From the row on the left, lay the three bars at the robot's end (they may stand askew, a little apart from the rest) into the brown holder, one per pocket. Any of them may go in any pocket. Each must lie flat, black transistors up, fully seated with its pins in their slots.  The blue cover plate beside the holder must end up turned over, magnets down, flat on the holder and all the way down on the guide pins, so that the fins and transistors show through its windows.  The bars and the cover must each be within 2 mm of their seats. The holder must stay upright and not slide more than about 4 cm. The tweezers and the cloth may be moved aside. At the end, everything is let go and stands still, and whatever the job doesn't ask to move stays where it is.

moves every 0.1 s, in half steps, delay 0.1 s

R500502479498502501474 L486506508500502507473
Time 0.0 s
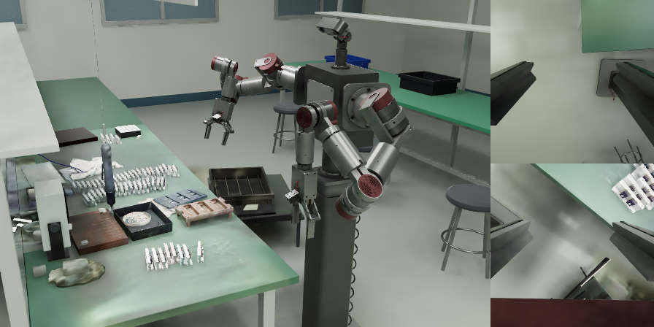C520 R464679803474596489416484552082e484636859 L540678582500600499466501594082e577631555

R503506454496504500473 L469510518497502515473
R503506426494506501481 L453516527496504521481e510494494
R503508415492508502500e457506426 L443520533496506525500e512494493
R503508390489508504500e455504408 L427526538494506534500
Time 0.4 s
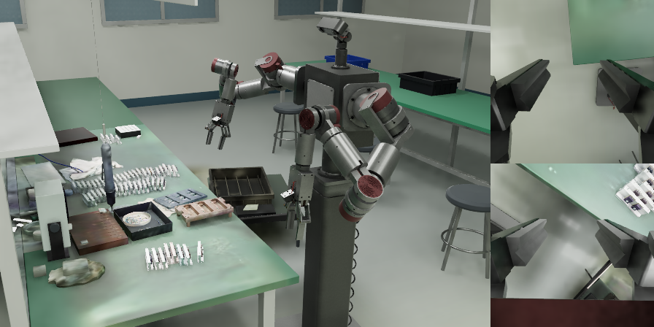C520 R464681794474596488420485559056e479639849 L533681587488599497470499595055e578632555

R499506375490510506500 L414534550491508540500
R503510346488512507500 L400540563490512545500
R504512329485514506500 L390544569490514550500
R508512315483516507500 L389546572491514552500
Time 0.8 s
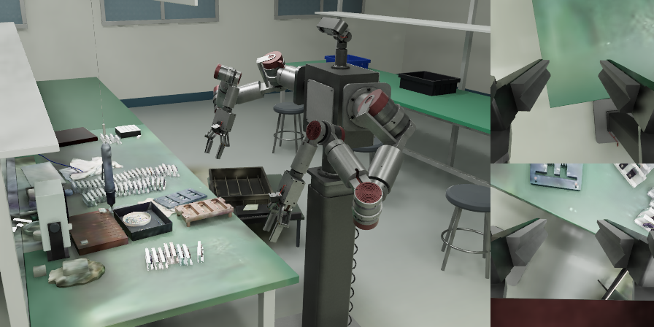C520 R463684769468593485429487569056e474642826 L513688598458590492477498597055e581640559

R508514308483518507500 L394548571490514550500
R510512311485518506500 L405544563491512544500e542562545
R511512320485518506500 L415540557493510539500e537556543
R510510339485514506500e561510383 L432534547493508532500
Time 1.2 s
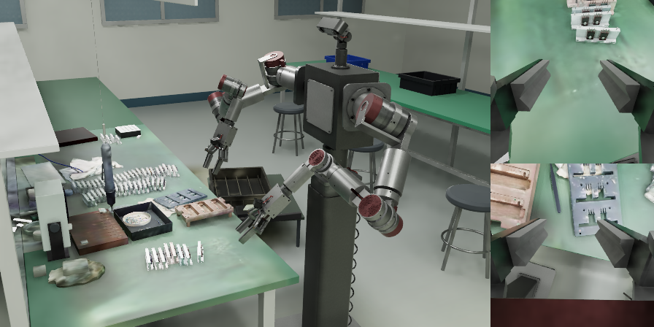C520 R462687732461590481443493582056e477644797 L491696612428569492488498599055e588651567

R512508354487512505500e569512397 L443524538495508526500
R516510382490512503500 L457516525496506521500
R516506400493508504500 L467512519497504515500
R511502420493504504500 L482506508498502508500
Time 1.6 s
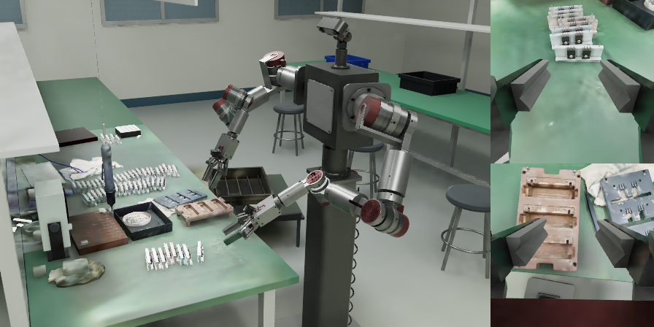C520 R462690706455587478453498588056e488645778 L480701619416555494493500600055e591657572

R510500434495504503500e553506455 L493500500
R508500463e547514470 L497498495
R517502481 L497496495
R511500491 L498498497
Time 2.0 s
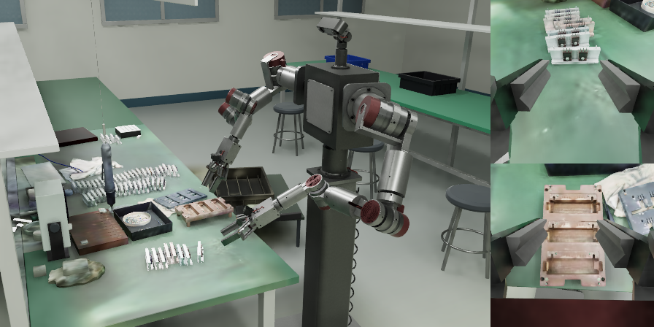C520 R462690695453585477456500590056e496644770 L479702620415553494494501600055e591658573

R508498493 L498498497
R508498493
R506498494
R506498494
R507498496
R505498497
hold
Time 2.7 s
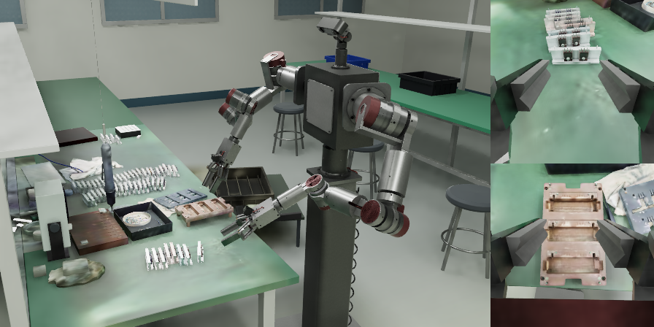C520 R463690695453585477456500590056e496644770 L479702620415553494493501600055e591658573

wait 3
L492506502
L485512502502498499500
L476520502
L470524504
L463524503500498500500
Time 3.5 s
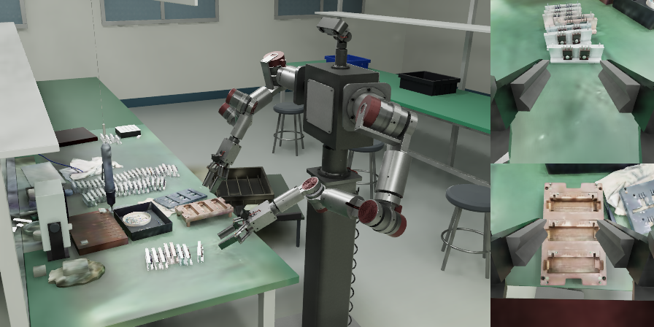C520 R463690695453585477456500590056e496644770 L476705620416553493492500600055e589658575

L459524501
L466518501
L475512501
L487506501
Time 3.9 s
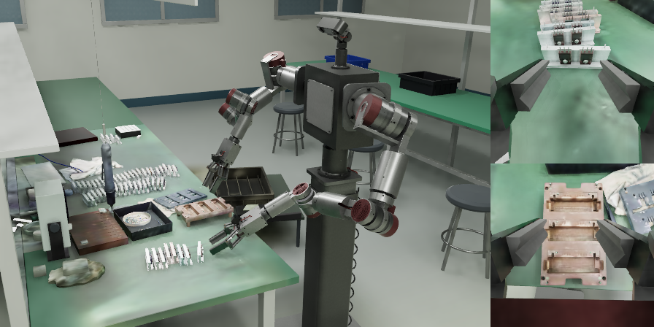C520 R463690695453585477456500590056e496644770 L468710620416553493491500600055e585659578

hold
hold
hold
L496502500
L491506501
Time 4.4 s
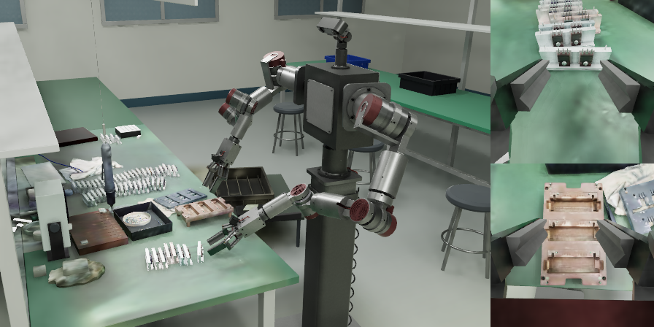C520 R463690695453585477456500590056e496644770 L467711620416553493492500600055e584659578

L485508502
L482510501
L481508499
L484508500
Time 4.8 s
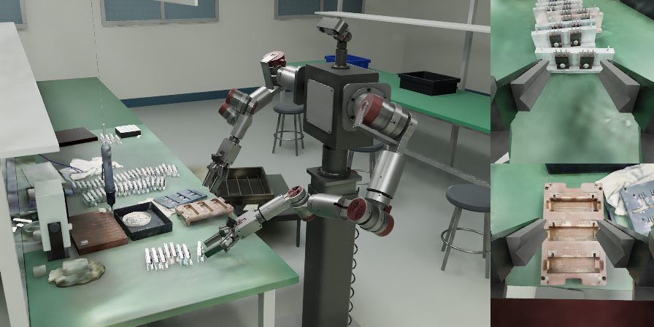C520 R463690695453585477456500590056e496644770 L464712620416553493491500600055e583659579

L491504501501500502474
L498500501501500502474
L502500499500500500483
L500500500500500500486
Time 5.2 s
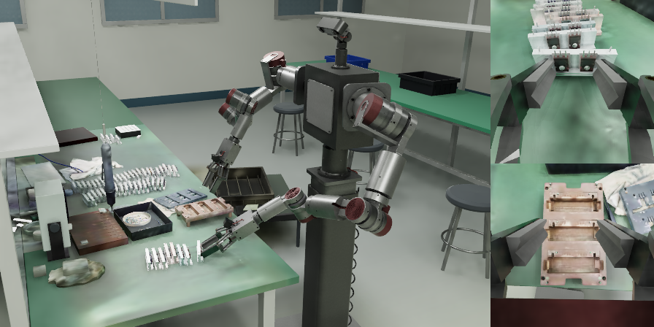C520 R463690695453585477456500590056e496644770 L462713620415553493492500600044e582659580

L500500500500500500486
L500500500500500500486
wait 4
L507498500
L514498501
L525494504502498499490
L535492508502496496490
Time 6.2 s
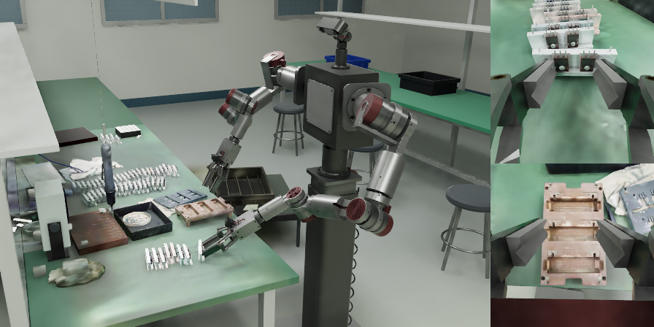C520 R463690695453585477456500590056e496644770 L464712621415553493492499600044e583659580

L536482518510488489490
L533472525517482485490
L529468541526474480490
L526470548531468477490
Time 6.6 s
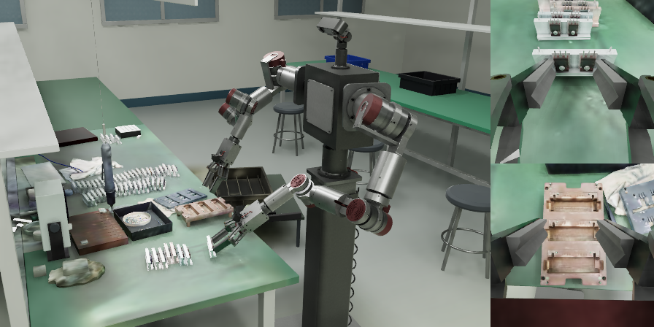C520 R463690695453585477456500590056e496644770 L472709623422561489480492598044e581661584

L519478565540460470490
L515486573546454464490
L511486586552448458490
L512488592555442456490
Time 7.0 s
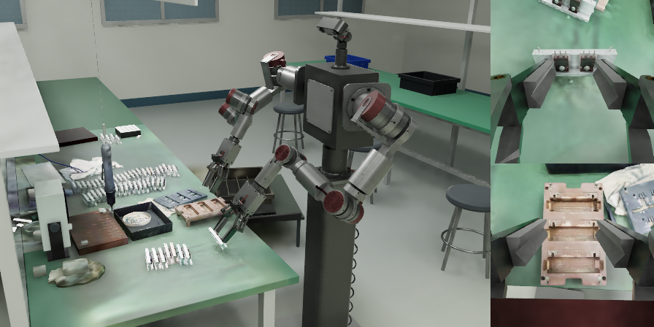C520 R463690695453585477456500590056e496644770 L477706634444582487446475580044e567660602

L511486598557442455490
L512488595557442455490e423430554
L509486587552448458490e436434526
L506486573545454462490
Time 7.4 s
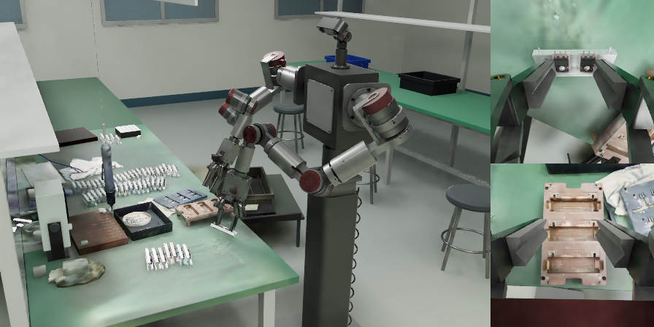C520 R463690695453585477456500590056e496644770 L480706651477597506409476535044e551650618

L506490561537460469490
L507494552533466474490
L504506539526474480490e489484485
L502516531519480484490e493490481
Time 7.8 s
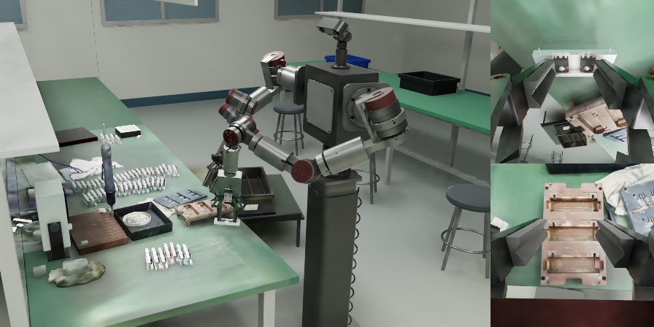C520 R463690695453585477456500590056e496644770 L482705663494596528400493503044e545642620

L501524513511486491490
L501526506507494496490
L501524502
L502518499
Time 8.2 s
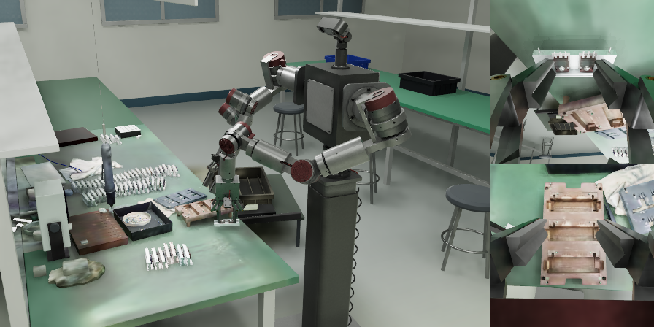C520 R463690695453585477456500590056e496644770 L482710666497594535400499494044e544642618

L500508500
Le499496491
Le498496492
hold
